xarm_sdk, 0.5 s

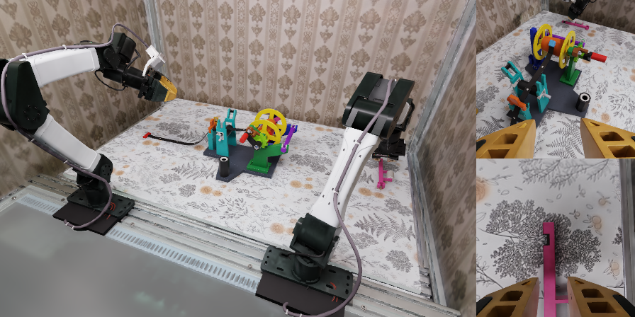R 503 -466 49, 48 -14 -87, -1 -99 15, 21. L 261 184 273, 42 -80 -43, -87 -48 4, 35. Camera -405 -304 598, 76 31 -58, 38 -92 0
right.set_servo_cartesian([503.4, -465.6, 48.7, 170.2, -28.3, 4.1])
right.set_gripper_position(190)
left.set_servo_cartesian([261.0, 183.6, 272.9, 174.7, -64.4, -56.3])
left.set_gripper_position(316)

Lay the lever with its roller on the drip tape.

right.set_servo_cartesian([513.8, -465.7, 38.4, 170.1, -28.8, 4.3])
right.set_gripper_position(198)
left.set_servo_cartesian([261.0, 183.6, 272.9, 174.8, -64.4, -56.5])
left.set_gripper_position(322)
